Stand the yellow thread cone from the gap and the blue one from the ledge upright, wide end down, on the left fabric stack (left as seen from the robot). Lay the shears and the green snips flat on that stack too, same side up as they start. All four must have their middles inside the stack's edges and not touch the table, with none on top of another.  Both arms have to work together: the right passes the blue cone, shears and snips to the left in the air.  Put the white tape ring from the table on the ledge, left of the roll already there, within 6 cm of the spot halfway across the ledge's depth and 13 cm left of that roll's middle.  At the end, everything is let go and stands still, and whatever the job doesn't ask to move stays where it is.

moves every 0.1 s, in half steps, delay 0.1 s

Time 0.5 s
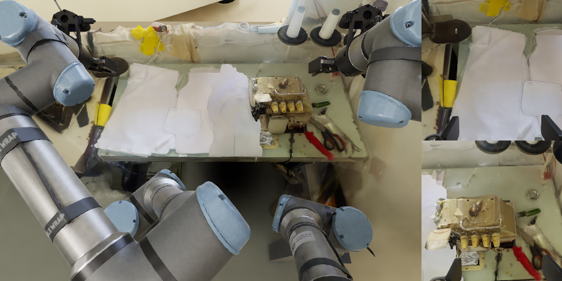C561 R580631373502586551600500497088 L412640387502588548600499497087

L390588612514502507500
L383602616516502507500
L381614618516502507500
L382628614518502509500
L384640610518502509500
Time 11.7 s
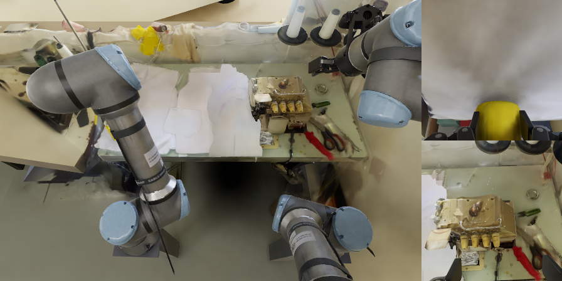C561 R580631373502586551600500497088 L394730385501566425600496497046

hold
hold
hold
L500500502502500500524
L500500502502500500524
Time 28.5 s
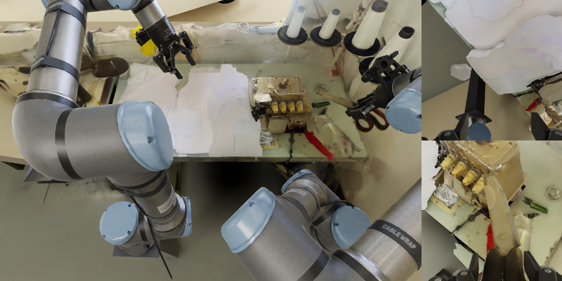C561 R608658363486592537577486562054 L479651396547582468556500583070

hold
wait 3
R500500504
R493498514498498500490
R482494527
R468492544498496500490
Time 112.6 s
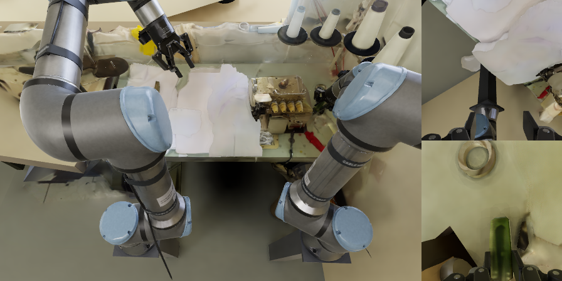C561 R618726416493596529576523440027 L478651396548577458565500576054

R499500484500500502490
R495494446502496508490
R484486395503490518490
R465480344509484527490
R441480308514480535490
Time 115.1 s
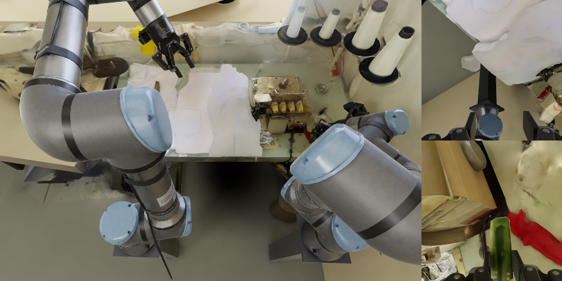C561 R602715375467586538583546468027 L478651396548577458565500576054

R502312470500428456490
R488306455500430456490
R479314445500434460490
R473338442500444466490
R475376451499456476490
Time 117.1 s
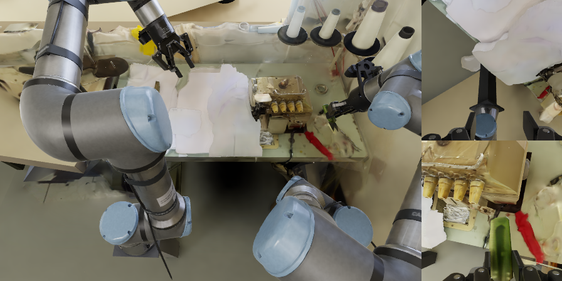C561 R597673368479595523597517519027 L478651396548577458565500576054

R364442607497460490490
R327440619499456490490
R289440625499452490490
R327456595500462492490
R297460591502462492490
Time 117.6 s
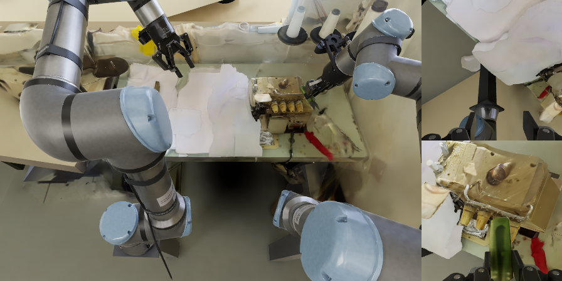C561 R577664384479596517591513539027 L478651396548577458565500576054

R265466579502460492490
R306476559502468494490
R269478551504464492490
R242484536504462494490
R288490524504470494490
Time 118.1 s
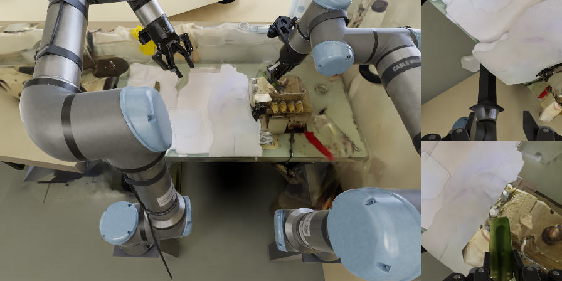C561 R546659395480597514583509556027 L478651396548577458565500576054

R261494509504468496490
R248498492506468496490
R298500489504476498490
R289502474506476498490
R300506465504478498490
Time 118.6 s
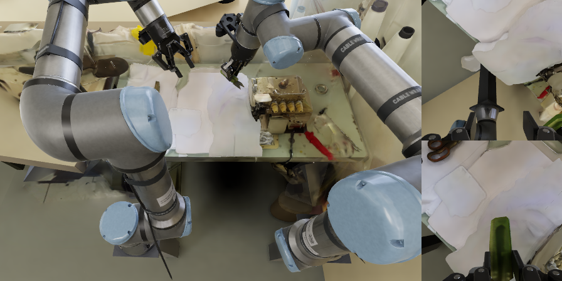C561 R511658396480597513573506569027 L478651396548577458565500576054

R314506460504478498490
R350508464504482498490
R397506472502488498490
R437506482502494500490
R466504490
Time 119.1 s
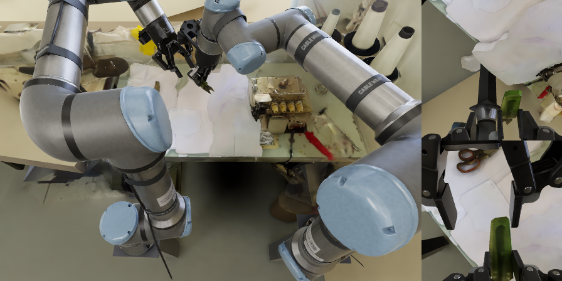C561 R487658392479597513565504576027 L478651396548577458565500576054

R482504495
R490502497
R494502500
hold
hold
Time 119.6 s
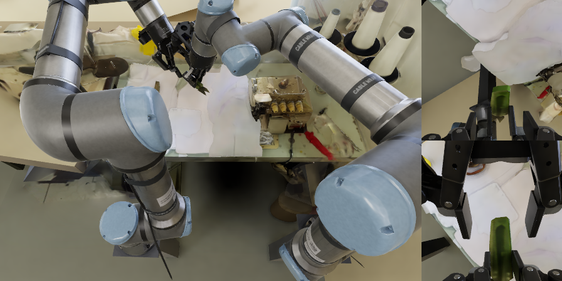C561 R484659391479597514565504576027 L478651396548577458565500576054

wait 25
R498488500
R498478500500498500490
R496466500
R494458500
R492454500500496500490
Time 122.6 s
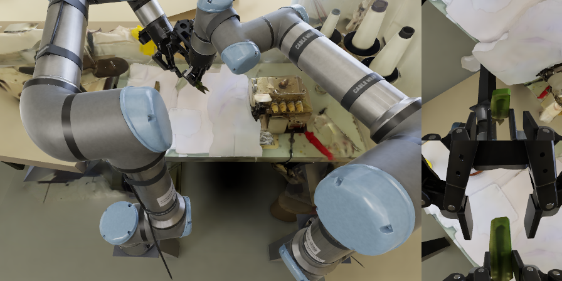C561 R484656391479597514565503576027 L478651396548577458565500576054

R492452500
R492462500
R494474500
R496486500
R496494500
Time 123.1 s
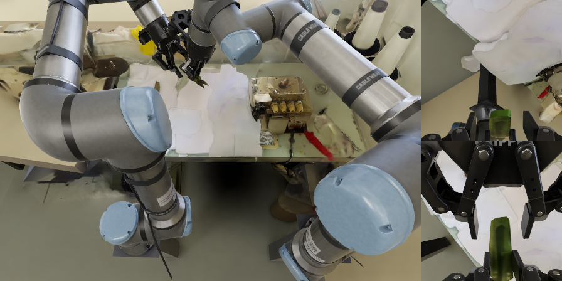C561 R483650391479597514564503577027 L478651396548577458565500576054

hold
hold
L500500500500500500460
L500500500500500500460
L500500500500500500460
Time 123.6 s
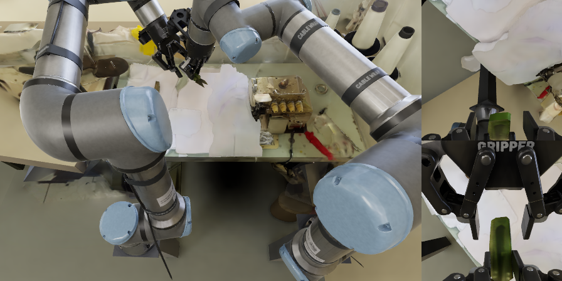C561 R483649391479597513564503577027 L478651396548577458565500576054

hold
L500500500500500500460
L500500500502500500474
L500500500502500500476
L500500500502500500476
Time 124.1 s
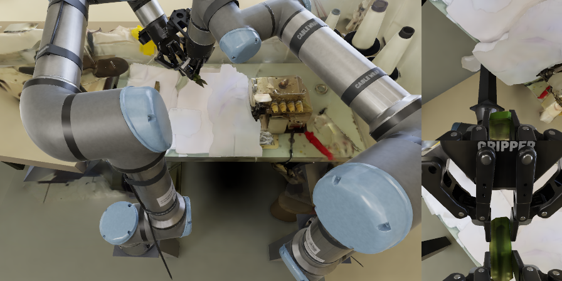C561 R483650391479597513563503577027 L478651396548577458565500576025

L500500500500500500476
hold
hold
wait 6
R502498500500500500518
R502498500500500500518
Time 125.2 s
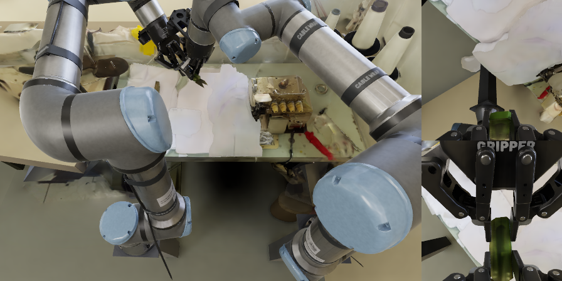C561 R482650391479597513563504577027 L478651396548577458565500576024

R502496500500500500518
R502496500500500500518
R502484498500500500540
R504472498500500500528
R506460498500500500526
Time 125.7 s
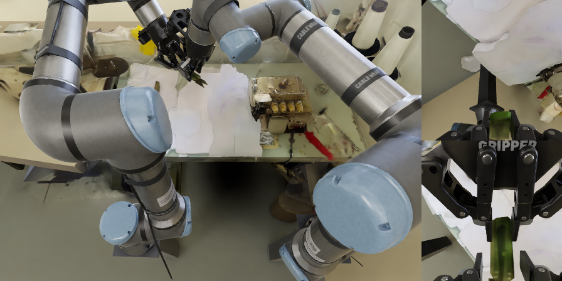C561 R482649391478597513563504577045 L478651396548577458565500576024

R506452498500500500526
R506462500500500500517
R506472500
R504482502
R504490502
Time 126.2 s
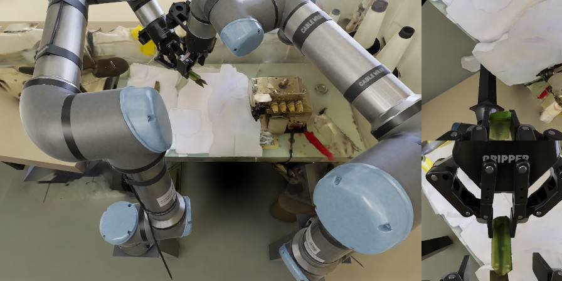C561 R483644390478597512563504577071 L478651396548577458565500576024

R504494502
R504496502
R504496502
R502496502
R502498500
hold
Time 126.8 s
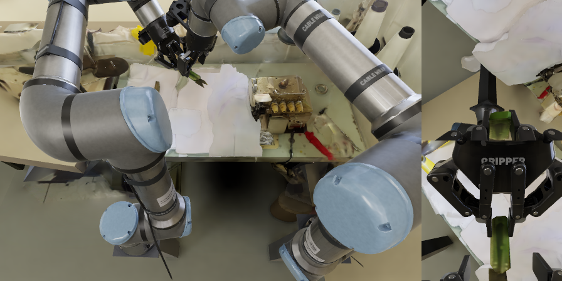C561 R483643391478597513563504577071 L478651396548577458565500576024

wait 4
L496506504502502500490
L483522511504508500490
L461550524508520502490
L434582538512532505490
L403616553514548507490
L374644563516560509490
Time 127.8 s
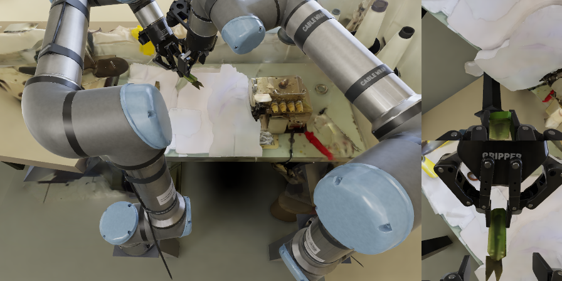C561 R483643391478597513563504577071 L473657399543579456572499569024

L350670572518574509490
L329690577515584511490
L363652558512566509490
L350660560508572508490
L339668557504578506490
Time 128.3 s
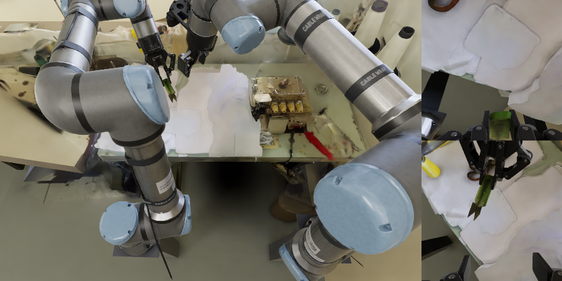C561 R483643391478597513563504577071 L454680408524584451591498541024

L318684560500588506490
L353648546498570506490
L347652546494574506490
L343650541490574505490
L336656539486578505490
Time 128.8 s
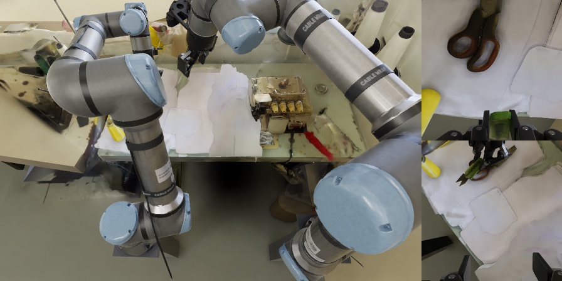C561 R483643390478597513563504577071 L431703416500585447600501503024

L334654537482580503490
L344644529480576503490
L362626524480566503490
L387602518482554503490
L417574511486540501490
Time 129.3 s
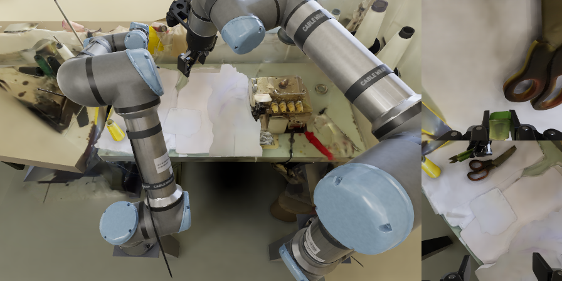C561 R483643390478597513563504577071 L406727422475579445592502461024

L446548505490524501490
L468528502494514500490
L482516499496506500490
L492508500
L496506498
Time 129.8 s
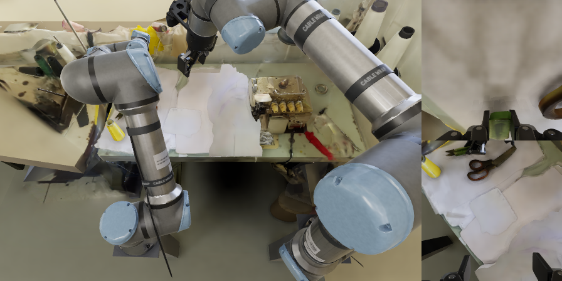C561 R483643390478597513563504577071 L399732423469577444587500452024

L496504500
hold
hold
hold
hold
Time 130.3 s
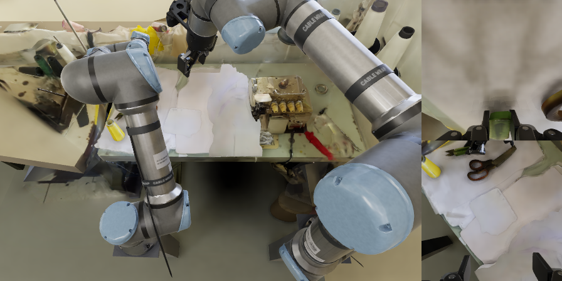C561 R483643390478597513563504577071 L399733423469577444587500451024

hold
L502498500500500500530
L502496498500500500530
L502496500500500500530
L502496500500500500530
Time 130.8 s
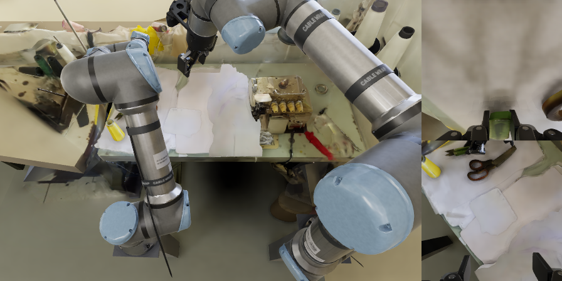C561 R483643390478597513563504577071 L399733423469577444587500451028

L502484500500500500523
L502472500500500500507
L502460500
L500460502
L500468502
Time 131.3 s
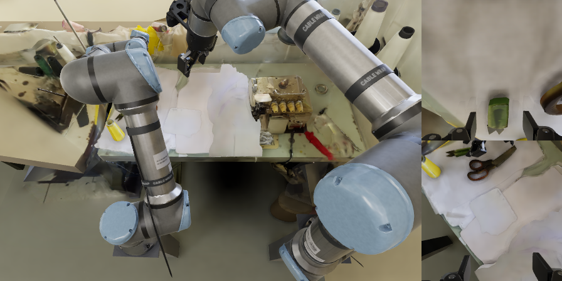C561 R483643390478597513563504577071 L399731422469576443587499451054

L500478502
L502486500
L502492500
L502494500
hold
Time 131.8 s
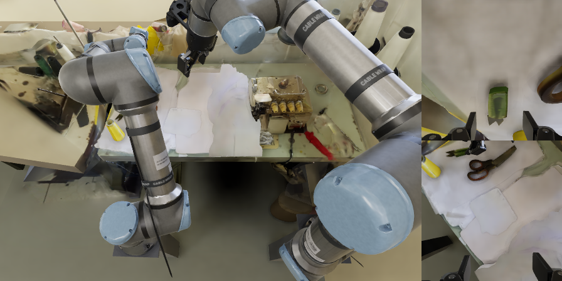C561 R483643390478597513563504577071 L399727422469577444587499451054

hold
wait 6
R512504503500500498500
R548516509498502494500
R603536514497506488500
R673558516495510480500
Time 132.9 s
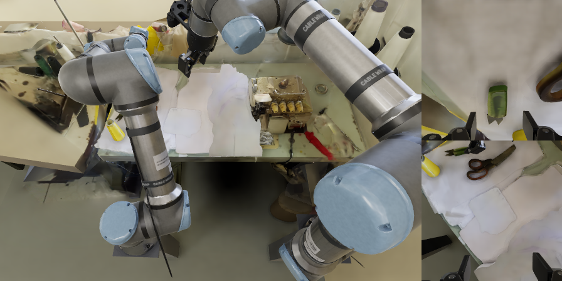C561 R485644391479597513563504577071 L399727423469577444587500451054

R740584505491514473500
R706572501491512477500
R747590482487514473500
R783608452484516471500
R733590455485514475500
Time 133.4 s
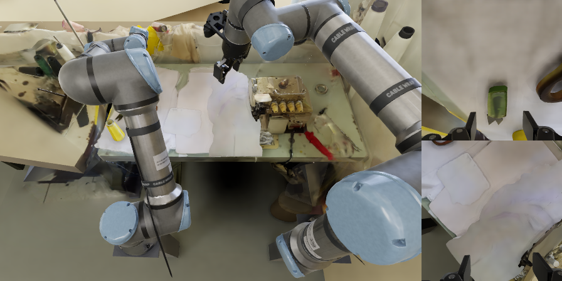C561 R515655392491599510568499573071 L399727422469577444587500451054

R767612419479516473500
R696584431483512481500
R730608393477514477500
R673582411481510483500
R708610367475512481500
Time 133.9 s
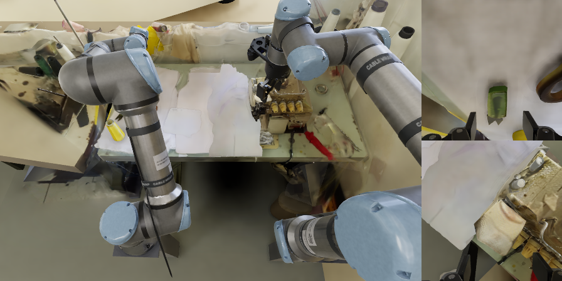C561 R551669382505600500573496568071 L399727422469577444587500451054

R654584392479510487500
R681612346471512484500
R687634304465514486500
R650612332471510488500
R643626300464512490500
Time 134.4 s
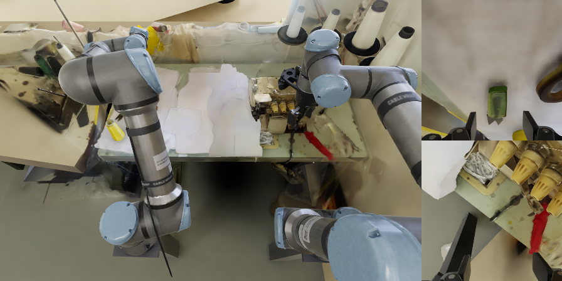C561 R579685362513598486577499564071 L399727422469577444587500451054

R596592349474508495500
R590606323468510496500
R577616306466510498500
R566624291464510500500
R547622296464510502500
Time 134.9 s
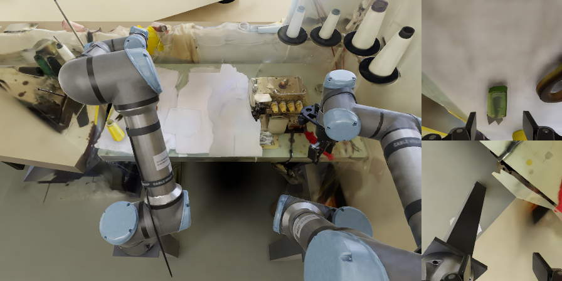C561 R597704332515594468580507559071 L399727422469577444587500451054

R530606323470508504500
R515580367476506505500
R507552412486504503500
R501530448492504502500
R499516474
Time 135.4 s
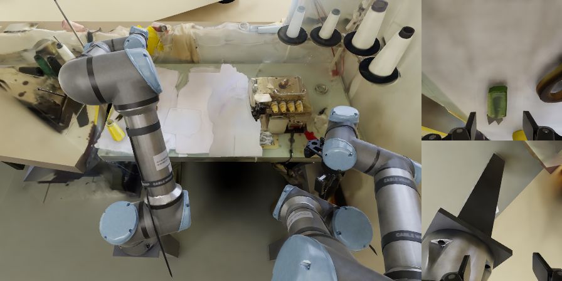C561 R601717311512589456582516555071 L399727422469577444587500451054

R499508486
R500504494
hold
hold
hold
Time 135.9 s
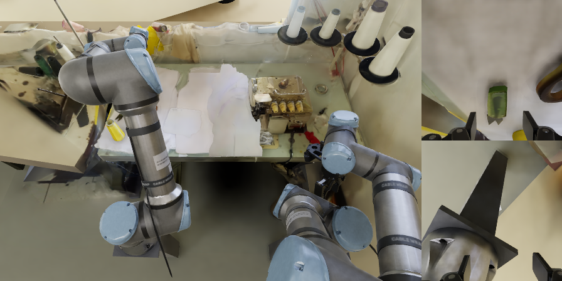C561 R600718309512589455583516554071 L399727422469577444587500451054

hold
R502500504
R503500514504502500500
R508502533508504498500
R515504553514508497500
R522504579520512493500
R528506602527516491500
R535508626531520490500
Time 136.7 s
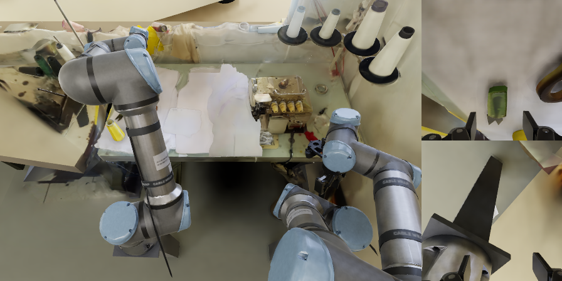C561 R602718314512590459585513552071 L399727422469577444587500451054

R542510647537524490500
R547510667543526488500
R554512685547528489500
R557512701551530489500
R560512716555532491500
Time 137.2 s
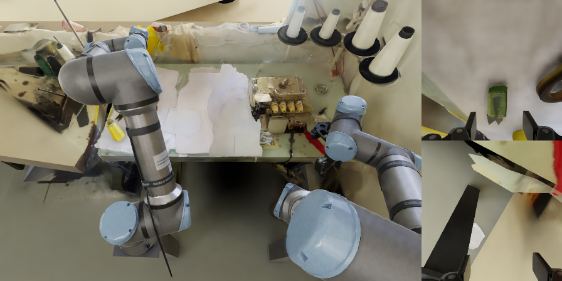C561 R609720336513596475591498542071 L399727422469577444587500451054

R564514726559534491500
R565514734562534493500
R565514738564534496500
R565512740566534498500
R563512740566532500500
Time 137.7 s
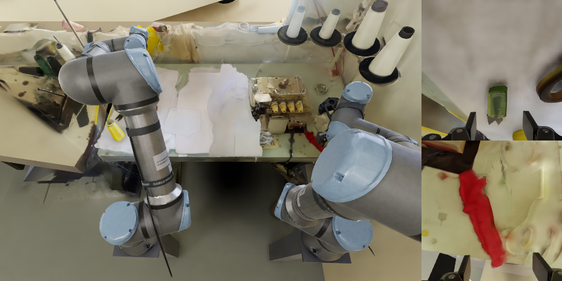C561 R618722370515599503596484523071 L399727422469577444587500451054

R561512736566530502500
R556512727566528504500
R550514717566526506500
R545514705566524508500
R538514690566522508500
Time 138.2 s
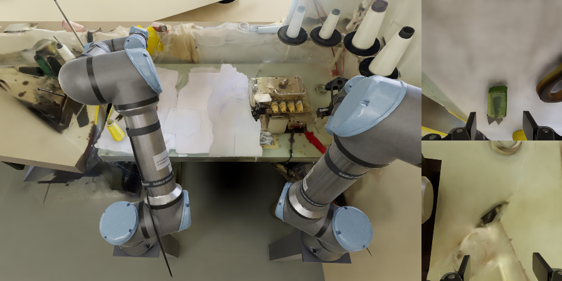C561 R627724404518593533598481501071 L399727422469577444587500451054

R532514674564520510500
R525514658560516509500
R518514641557514511500
R511514623553510511500
R506514607549508511500
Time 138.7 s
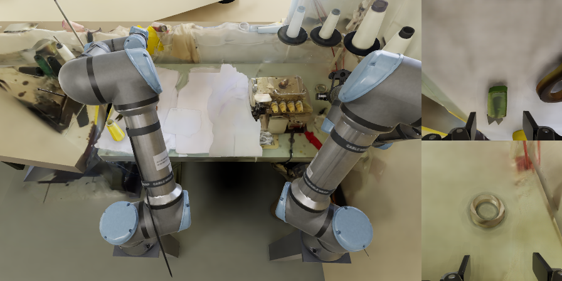C561 R632726430519578559598487486071 L399727422469577444587500451054

R501514590545506511500
R498514574540504508500
R497512560534504508500
R495510548528502508500
R494508536522502505500
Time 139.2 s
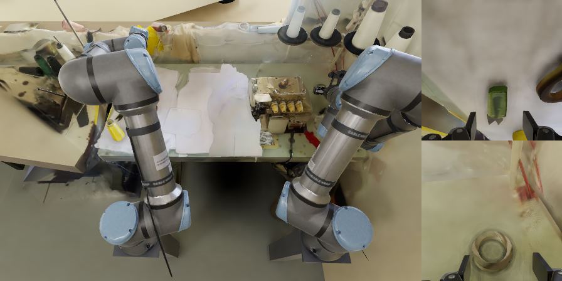C561 R633728443517564575598496481071 L399727422469577444587500451054

R495506526516500505500
R495506516512500503500
R495504510506500502500
R496502506
R498502504
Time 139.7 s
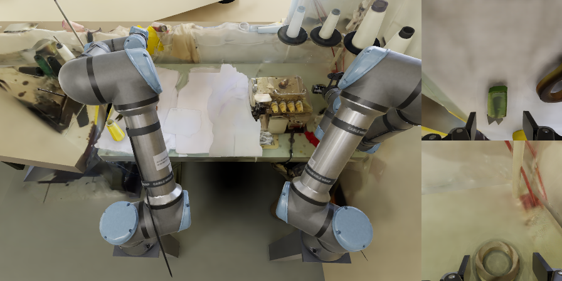C561 R632729446517558580598499480071 L399727422469577444587500451054

R498502504
hold
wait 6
R502506504
R502512508
R501518512
